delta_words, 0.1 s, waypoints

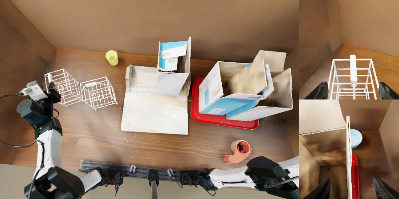R 614 549 194, 13 59 79, 99 -3 -14, 46. L -488 642 281, -33 23 92, 94 0 34, 54. Camera 924, 0 95 32, 100 0 0

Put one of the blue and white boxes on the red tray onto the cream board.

R right 4 down 31 near 1 tipnear 2 ccw 2 tipleft 3 close 1 L right 1 tipaway 0 open 1
